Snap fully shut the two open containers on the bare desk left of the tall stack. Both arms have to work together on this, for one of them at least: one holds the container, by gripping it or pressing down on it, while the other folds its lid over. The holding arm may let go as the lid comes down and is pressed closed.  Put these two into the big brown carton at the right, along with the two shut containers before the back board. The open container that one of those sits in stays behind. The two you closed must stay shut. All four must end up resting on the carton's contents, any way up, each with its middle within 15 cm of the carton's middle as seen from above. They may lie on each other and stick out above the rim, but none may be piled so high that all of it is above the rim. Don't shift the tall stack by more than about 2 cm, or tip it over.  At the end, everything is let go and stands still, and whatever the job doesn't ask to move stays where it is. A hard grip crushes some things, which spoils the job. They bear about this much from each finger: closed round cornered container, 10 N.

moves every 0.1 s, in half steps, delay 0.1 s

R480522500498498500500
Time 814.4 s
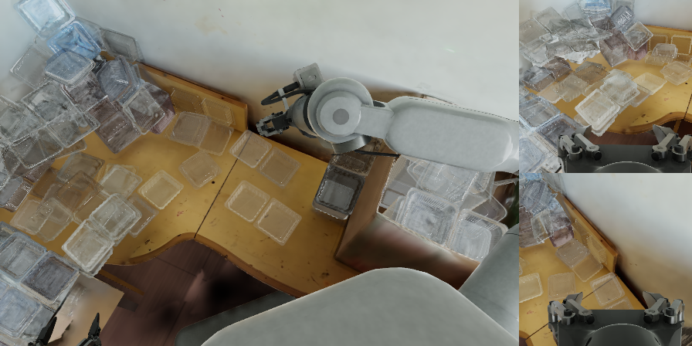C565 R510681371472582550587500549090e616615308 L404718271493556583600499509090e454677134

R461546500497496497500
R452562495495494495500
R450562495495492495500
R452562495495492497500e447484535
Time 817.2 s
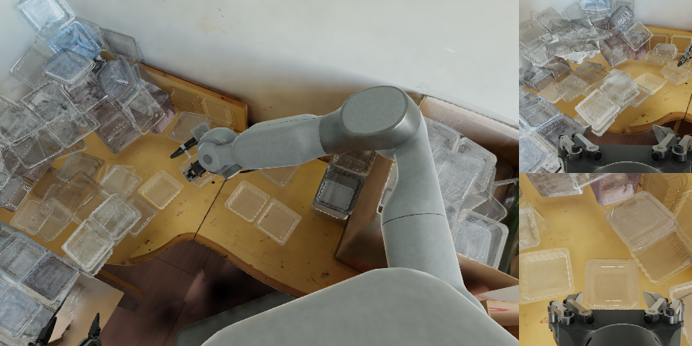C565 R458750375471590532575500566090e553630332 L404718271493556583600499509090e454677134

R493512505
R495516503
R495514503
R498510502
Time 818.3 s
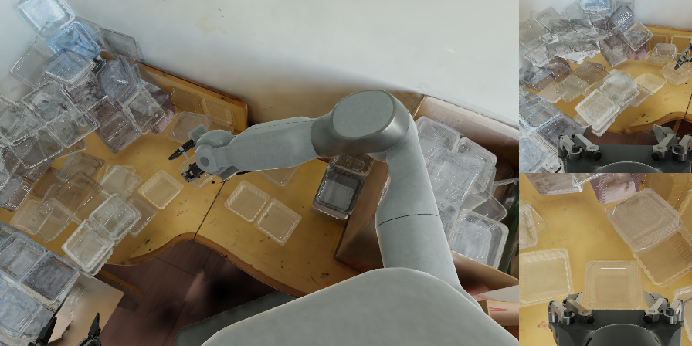C565 R457753377472591532576500566090e550632332 L404718271493556583600499509090e454677134

R481520522
R483524511
R491520502
R498516500
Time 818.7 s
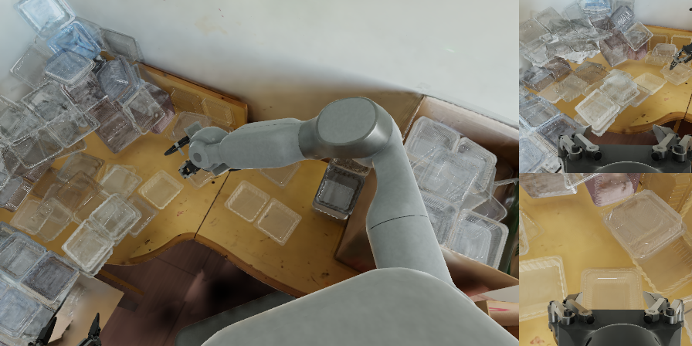C565 R454757380473591533577500564090e545636331 L404718271493556583600499509090e454677134

R500510498
R502508500
R500504500500500500495
R500502500500500500495
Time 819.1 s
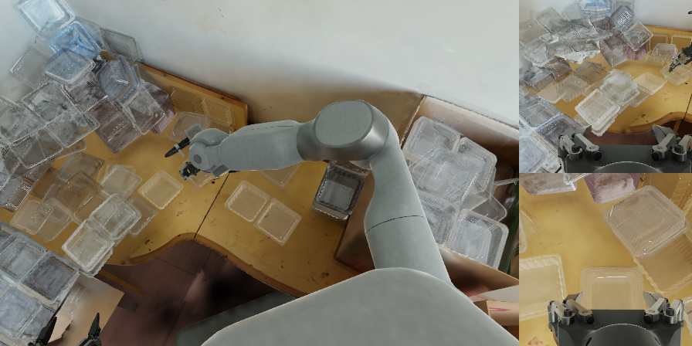C565 R454759380473591532577500564089e545637331 L404718271493556583600499509090e454677134

R500500500500500500495
R500500500500500500495
hold
hold
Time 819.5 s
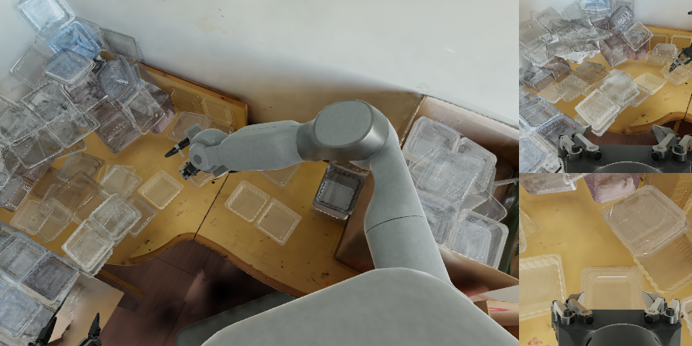C565 R454759380473591532577500564084e545637331 L404718271493556583600499509090e454677134

hold
R500492500500500500508
R500484500
R500464500
R502450502
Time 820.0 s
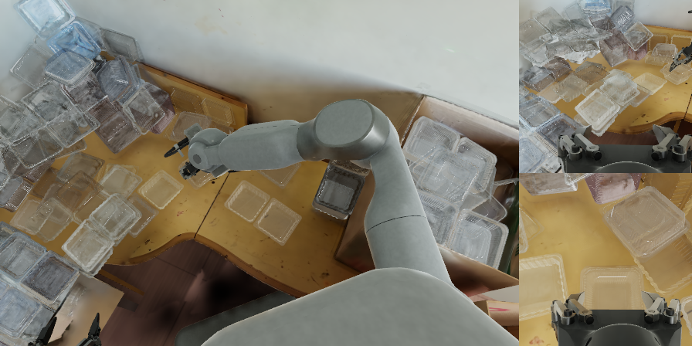C565 R454757379474591532577500564084e545635331 L404718271493556583600499509090e454677134

R497462503e518486502
R499484504
hold
hold
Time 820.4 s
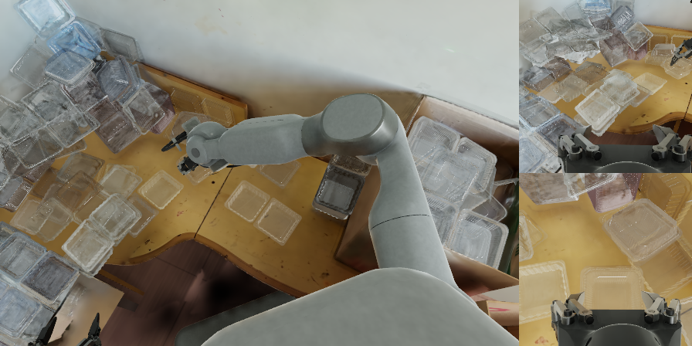C565 R454752380473591533577500564084e548633332 L404718271493556583600499509090e454677134

hold
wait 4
R525460491493508515500
R549422482486514528500
R573396494489516532500
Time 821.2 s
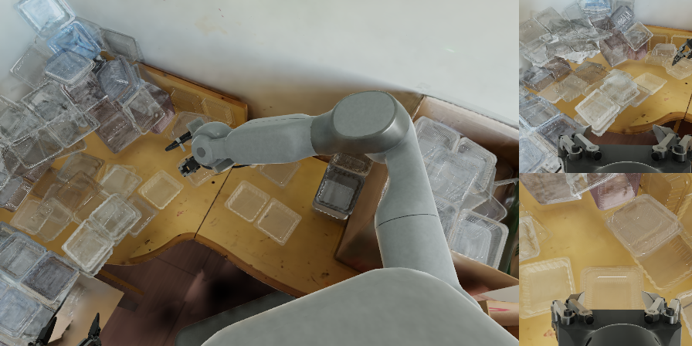C565 R458746377466590529579511561084e559631331 L404718271493556583600499509090e454677134

R577394495492516535500
R578398489495512534500
R582400490497510534500
R582400491499508533500
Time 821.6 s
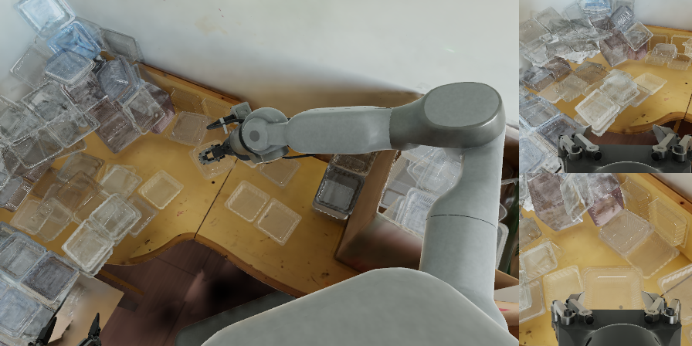C565 R471726373447580528578532554084e589625325 L404718271493556583600499509090e454677134

R586402492501508531500
R586402492505506532500
R588404493508504530500
R592408494508504528500
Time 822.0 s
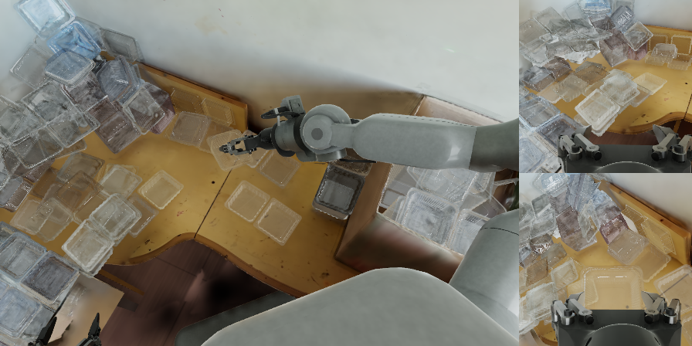C565 R487707370432567530570547554084e615625309 L404718271493556583600499509090e454677134

R593410494508504526500
R593412494511502523500
R593408496513502523500
R593408494516502522500
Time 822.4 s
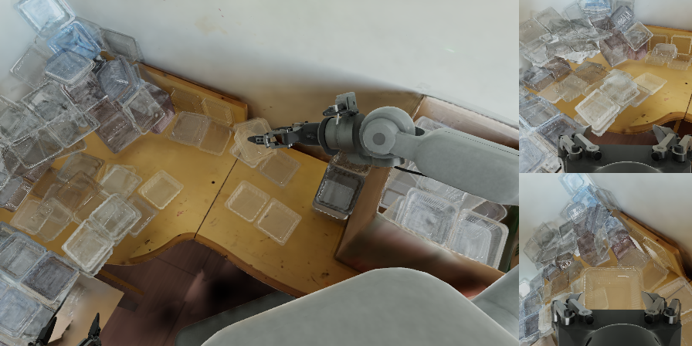C565 R504689367421552533560554559084e634630286 L404718271493556583600499509090e454677134

R595412494518502518500
R596412493522502513500
R598412491525502510500
R599412487530502505500
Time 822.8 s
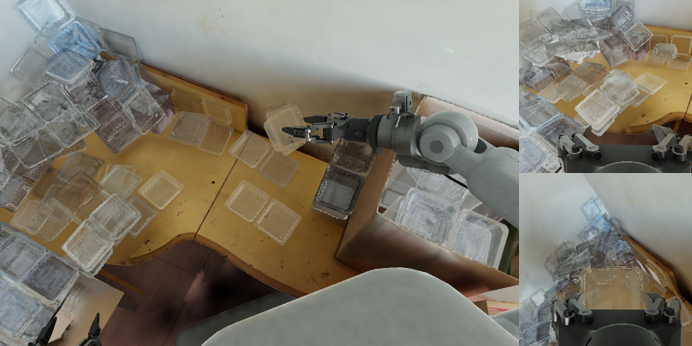C565 R522673364417540539555549568084e642639263 L404718271493556583600499509090e454677134

R602416486531502501500
R585430488528500496500
R572446491524500493500e504496437
R564454490523498489500e503478449
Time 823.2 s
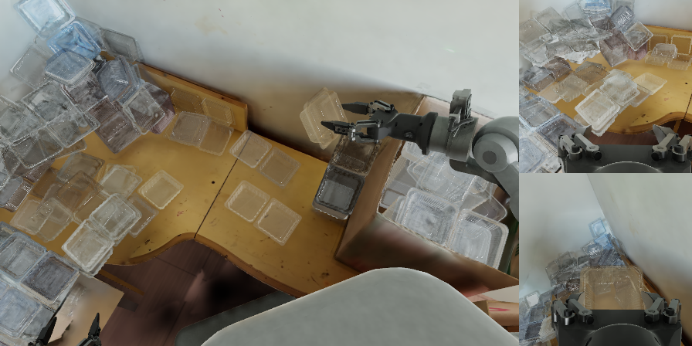C565 R538658361417533545555533577085e644645246 L404718271493556583600499509090e454677134

R567468486520496482500
R570470489519496480500
R574470492517496479500
R574474492514494474500e502458474
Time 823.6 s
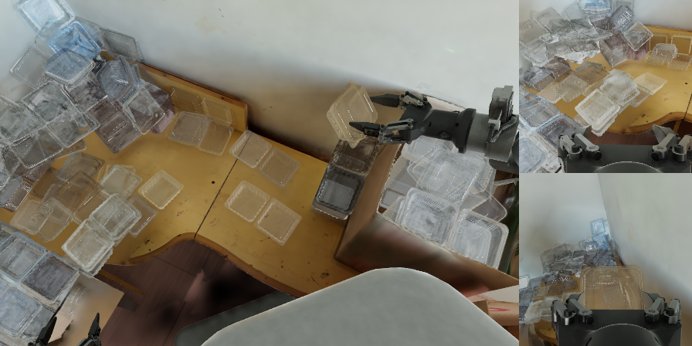C565 R551653357420540546554514583085e644642238 L404718271493556583600499509090e454677134

R575478494512494472500e504442480
R577490493505492468500
R577492495503492468500
R574490498501494467500e501444506
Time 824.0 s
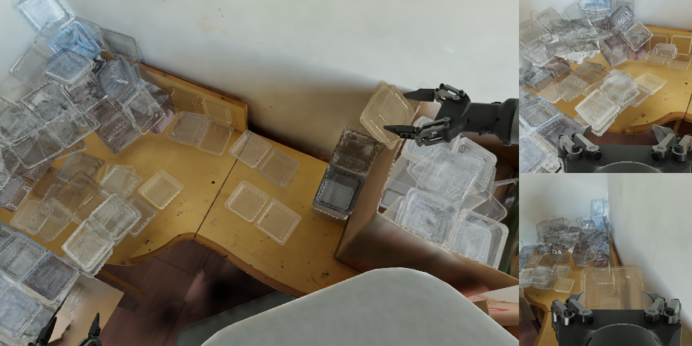C565 R567650354428554543550497587085e644633236 L404718271493556583600499509090e454677134

R572492498498494465500e500430508
R576502498492496461500
R569502503491500465500
R538500504495500478500e494444509
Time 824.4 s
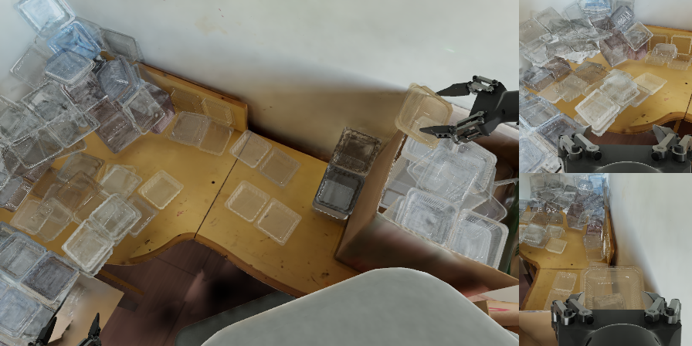C565 R582650354444573539546488588085e644623238 L404718271493556583600499509090e454677134

R530500505493502484500e492436507
R540510503488506481500
R538506504490506481500
R525502506493504486500e488444508
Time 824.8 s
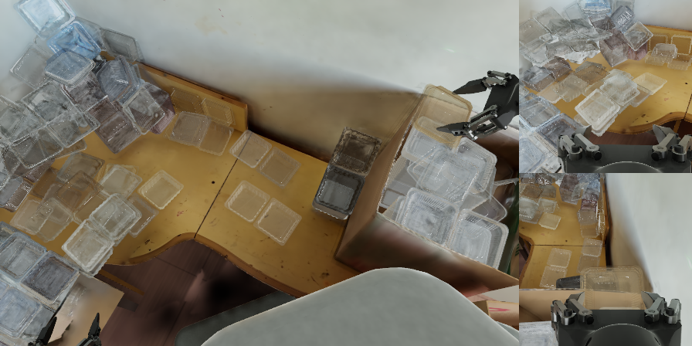C565 R589651354455581536546487588085e643613240 L404718271493556583600499509090e454677134

R511500505495502493500e486444497
R520506502493506492500
R518508504492506492500
R515506505492506492500e482446508
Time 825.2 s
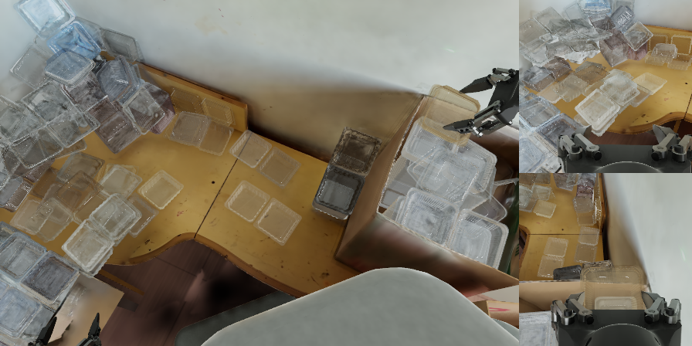C565 R592651355460585534548488587085e640604241 L404718271493556583600499509090e454677134

R511506506492506492500e476434507
R522510503490506488500
R518508504492506490500
R512504503495504495500e477452503
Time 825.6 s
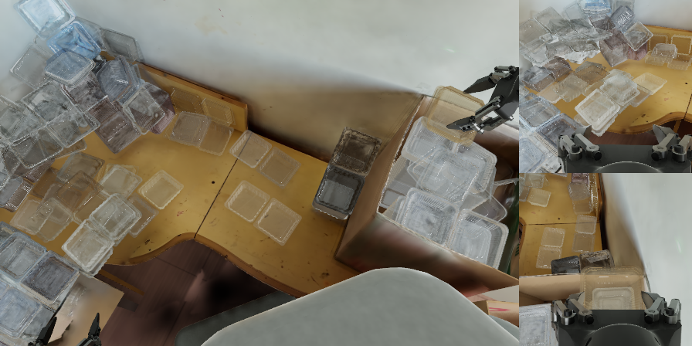C565 R594653356466589530551490586085e637594243 L404718271493556583600499509090e454677134

R504500501e480460498
R511500498
hold
hold
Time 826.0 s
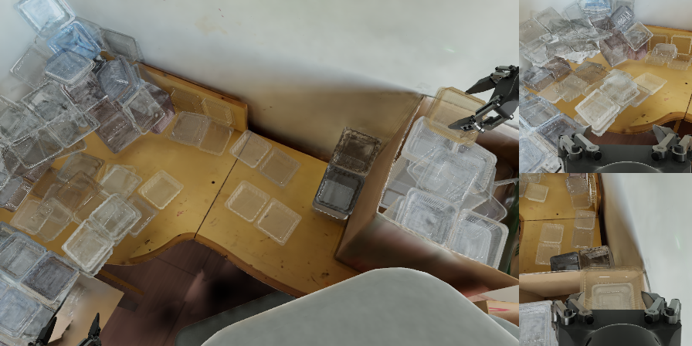C565 R594653356468590530551490585085e635591244 L404718271493556583600499509090e454677134

hold
R511520517
R518536529
R514538521e487478520
R506534511e481464512
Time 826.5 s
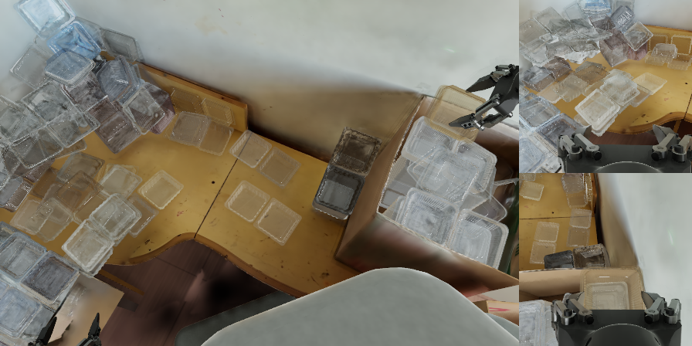C565 R596657360466589531551490586085e635591245 L404718271493556583600499509090e454677134

R514536503
R510536502
R502530502e486478507
R498524502e480468508
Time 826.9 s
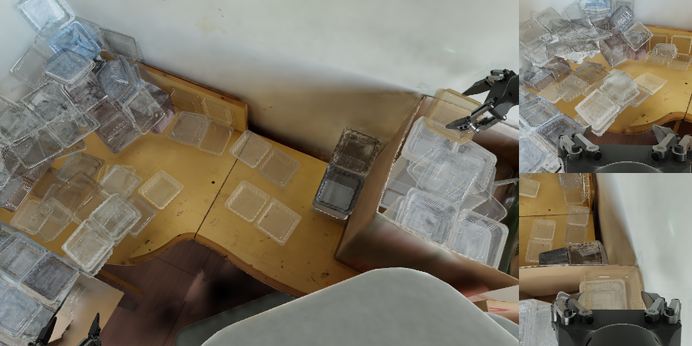C565 R597662362467589531551489585085e633587247 L404718271493556583600499509090e454677134

R505522495
R503520495
R499518496
R498518498e485478505
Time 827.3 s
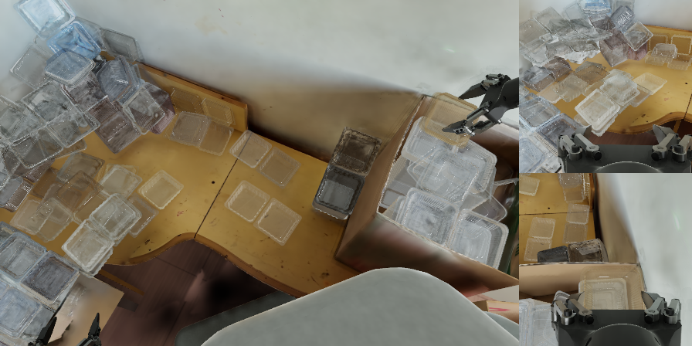C565 R598665362468590530552489585084e630583248 L404718271493556583600499509090e454677134

R497516497e482474506
R506514493
R501506496
R500504498
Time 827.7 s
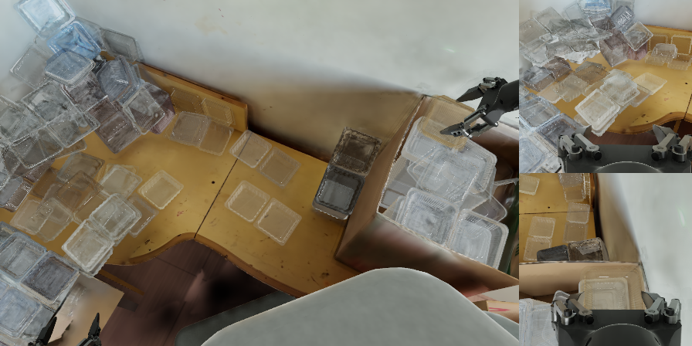C565 R598667362468590530551490585084e629581248 L404718271493556583600499509090e454677134

R500504498
hold
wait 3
R500500500500498500514
R500500500500498500505
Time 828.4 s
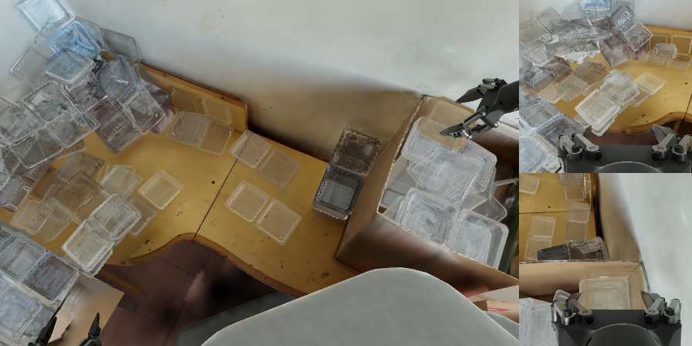C565 R598668361468590530551490586085e629581248 L404718271493556583600499509090e454677134

hold
hold
hold
hold
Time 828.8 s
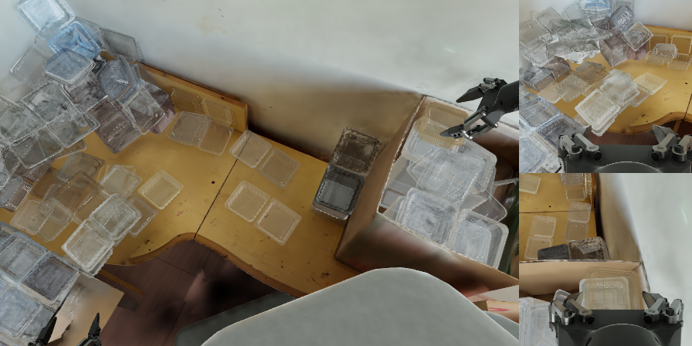C565 R598668361468590530551490586088e629581248 L404718271493556583600499509090e454677134

R498492500
R498484500
R498462481510500502500 L505502513500504500460
R496446462519502506500e486484413 L512506527500508500460e441490499
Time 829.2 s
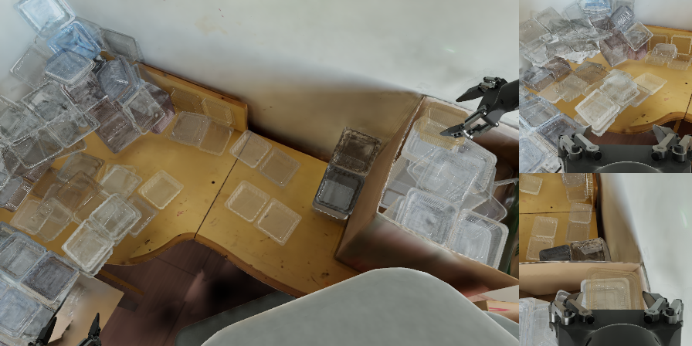C565 R597665360466589531550489586088e628580244 L404718271494556583600499508079e451677134

R496438452523502507500e483490390 L513506536498510502460e426486502
R502458464516502503500 L512508519498508502460
R496462462519500506500 L513506532500510500460
R489460448527498508500 L519512545498514500465e419502523
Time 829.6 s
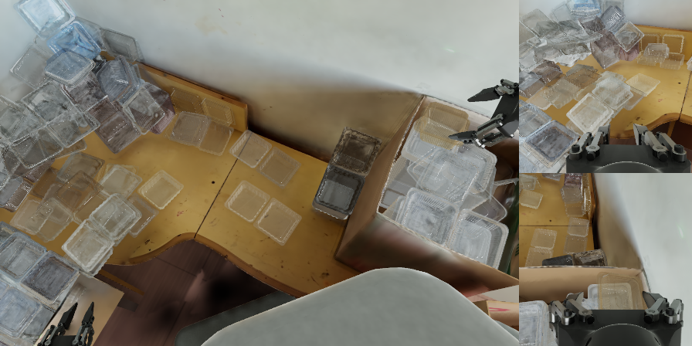C565 R596656352462582543551480584088e626581227 L407719278499557582600500501020e440676136

R485456439533498509500 L520510556498518502481e401498529
R481458438533496509500 L523512552498518502500
R477462438535494510500 L521510554498516502500
R475464439539492511500 L523512554498516502500e408494545
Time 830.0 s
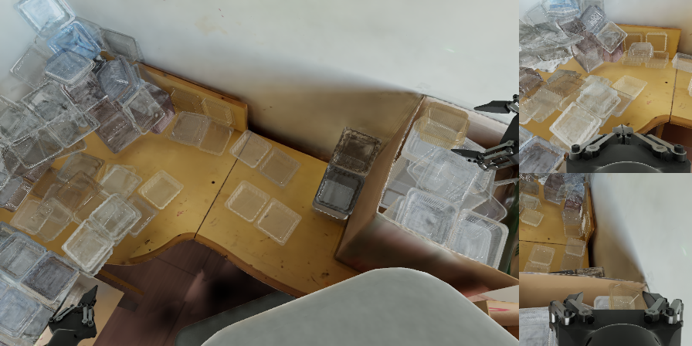C565 R591648341455568558549464579088e623591205 L412721289509558581599500489000e423677143

R467472444539490511500 L520510556500516502500e401482550
R462480451539490511500 L521514552498518502500
R454488457537488510500 L521512554498518502500
R449492464537486508500 L521512554498516502500
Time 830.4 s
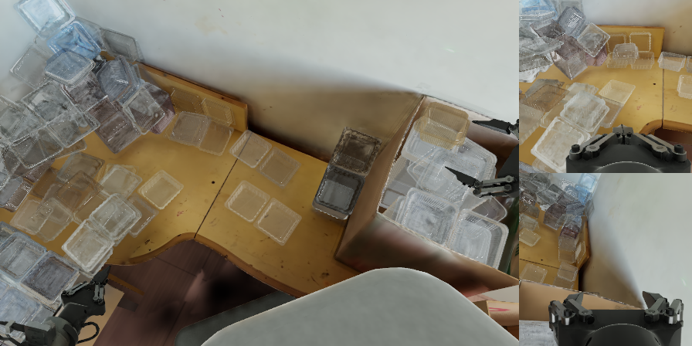C565 R583644331445547569544446571088e618607187 L417723300518559579597501477000e406675154

R440500474538484506495 L521512554498516502500e419474568
R433504481535484508495 L521510554498516500500e417464572
R428508490531482507495 L515514552497516503500
R427510498529482506495e517586508 L519514553498516502500
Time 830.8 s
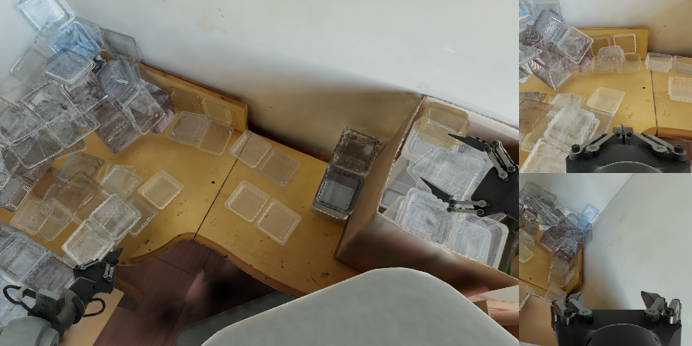C565 R571645327436528572537430561084e617624181 L421725311527560575594502466000e393673167

R422512509523482505495e529578525 L516510547498514502500e465500566
R420510517519484506495 L511508541498512502500e469494557
R420508519517484506495 L510508537498512502500
R423508524513486505495 L510508537500510502500
